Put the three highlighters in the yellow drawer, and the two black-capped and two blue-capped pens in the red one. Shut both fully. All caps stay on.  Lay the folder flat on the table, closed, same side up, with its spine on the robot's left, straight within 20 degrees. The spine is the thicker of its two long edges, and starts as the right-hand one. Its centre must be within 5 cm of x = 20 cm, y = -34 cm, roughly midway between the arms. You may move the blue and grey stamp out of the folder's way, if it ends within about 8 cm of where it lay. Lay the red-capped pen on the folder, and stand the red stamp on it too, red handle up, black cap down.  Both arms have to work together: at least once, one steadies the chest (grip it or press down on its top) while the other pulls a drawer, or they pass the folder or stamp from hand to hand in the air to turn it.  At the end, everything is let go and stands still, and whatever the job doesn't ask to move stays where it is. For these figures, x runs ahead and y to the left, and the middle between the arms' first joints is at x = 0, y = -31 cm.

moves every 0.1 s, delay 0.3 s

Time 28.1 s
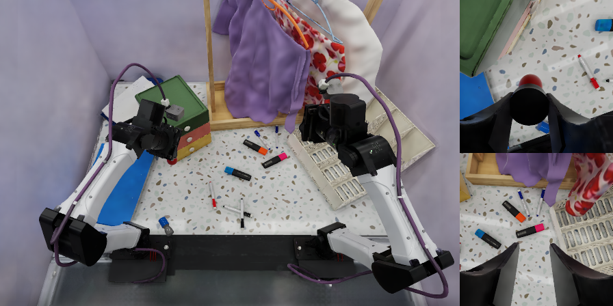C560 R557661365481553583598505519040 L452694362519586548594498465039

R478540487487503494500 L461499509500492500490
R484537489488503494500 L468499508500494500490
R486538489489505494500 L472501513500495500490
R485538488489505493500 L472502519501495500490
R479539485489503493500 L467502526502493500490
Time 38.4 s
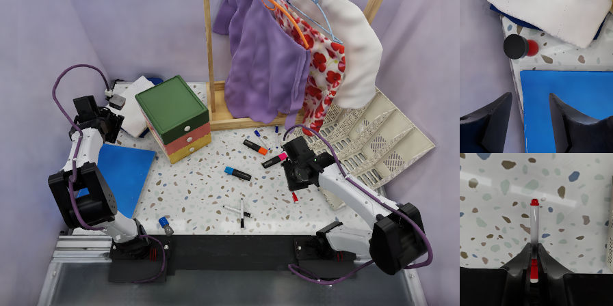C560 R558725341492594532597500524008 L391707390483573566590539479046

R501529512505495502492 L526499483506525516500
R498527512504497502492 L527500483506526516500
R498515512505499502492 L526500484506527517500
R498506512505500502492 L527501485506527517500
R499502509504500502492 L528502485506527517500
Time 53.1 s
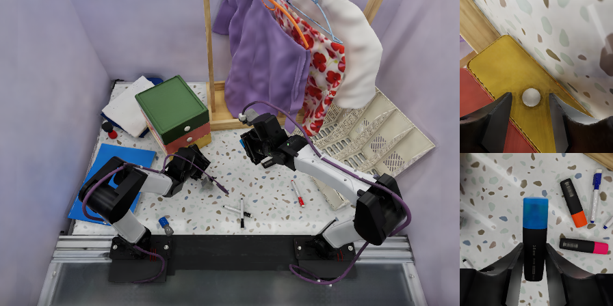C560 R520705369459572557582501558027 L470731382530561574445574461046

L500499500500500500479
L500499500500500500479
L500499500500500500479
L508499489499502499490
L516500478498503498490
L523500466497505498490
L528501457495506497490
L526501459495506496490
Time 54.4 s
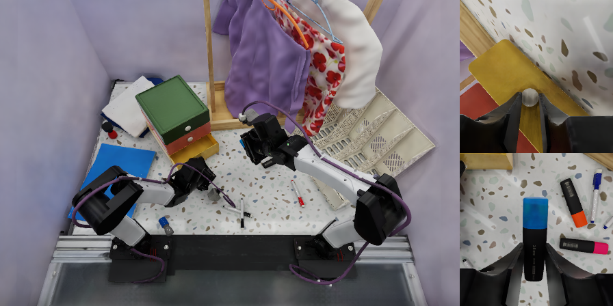C560 R520705369459572557581501558026 L479731369535564569444573461022

L512502478497503497490
L512502477497504497490
L511502478497504497490
L509502481497503497490
L508502483498503497490
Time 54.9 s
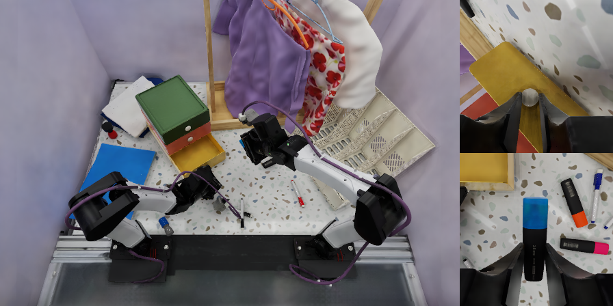C560 R520705368459572556581501558026 L485731361538565566444573461022

L508502484498503497490
L507502484498503497490
L508502484498503497490
L507502485498503497490
L505502488498502498490
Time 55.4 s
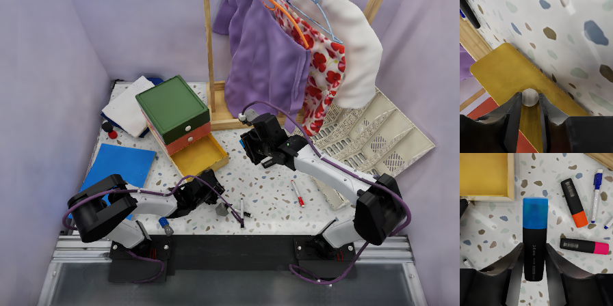C560 R520705368459572556581501558026 L488731357541565564444573461022

L503502490498502498490
L502502491498502498490
L502502491498502498490
L502502491498502498490
L501502492498502498490
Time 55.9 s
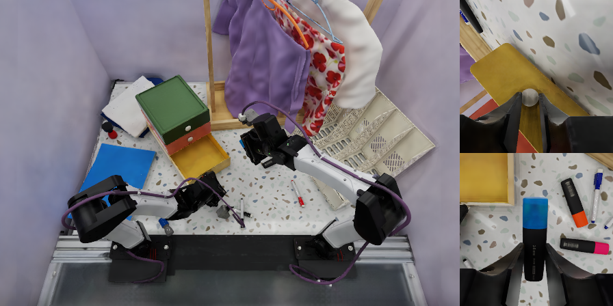C560 R520705368459572556581501558026 L490731355541565563444573461022

L500502495
L499502498
L499502499
L499502500
L499502500
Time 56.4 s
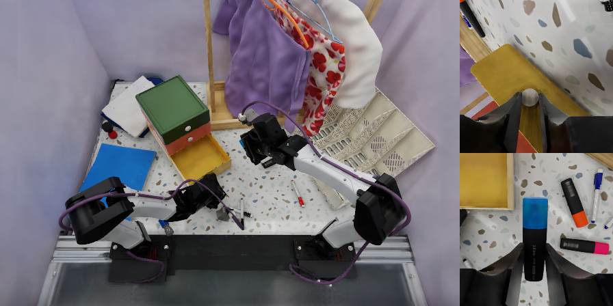C560 R520705368459572556581501558026 L490731353544565562445574461022

L499502500
L499502500
L499502500
L499502499
L499502500
L499502500
L499502500
L499502499
L500502499
L500502499
L499502500
L499502500
L500502499
L500502499
L500502499499500501515
L499502500499500501515
L500502499499500501514
L498500501
L496500502502499503500
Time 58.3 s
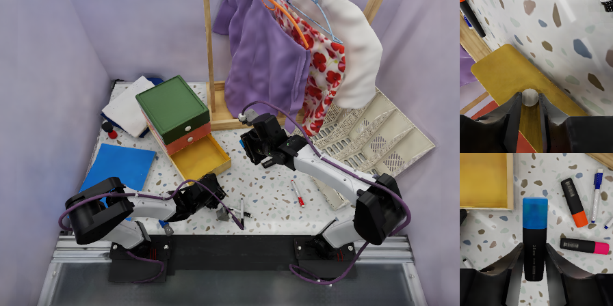C560 R520705368459572556581501558026 L491731352545565561446574461028

L496499503503499503500
L497498504503499503500
L502489494503498502500
L508480484503498501500
L505465482503494499500
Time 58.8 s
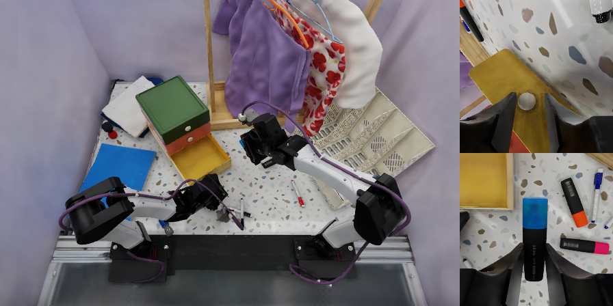C560 R520705368459572556581501558026 L491732351546566559446574459035

L498452487503490496500
L488443495503484494500
L486456498502486495500
L477464500501486498520
L470469502501485499520
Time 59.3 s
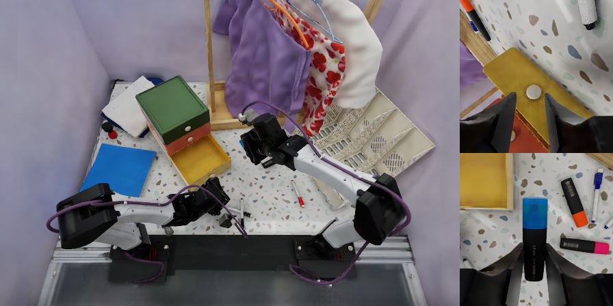C560 R520705368459572556581501558026 L492725346543566562446574460036

L466463504502484499515
L474464505502487497500
L471465508503487496500
L465470510502486498500
L458469512502485498500
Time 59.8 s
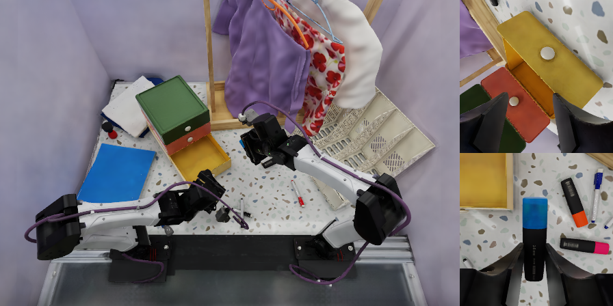C560 R520705368459572556581501558026 L485712345535563569454576454055

L468470510503488497500
L467471510503488497500
L465473509503488497500
L459471511503486497500
L468472509504489497500
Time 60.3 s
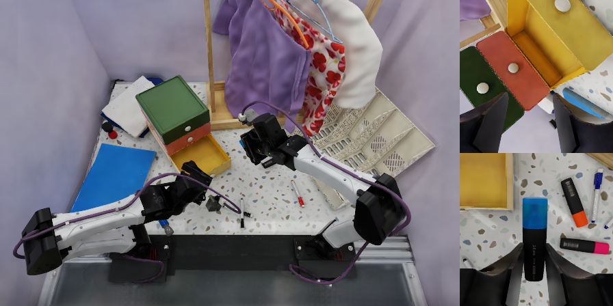C560 R520705368459572556581501558026 L472704349526562574462577449055

L469472508504490497500
L467473507503490499500
L459471508503488499500
L469472506503491498500
R492499499 L471473504503492498500
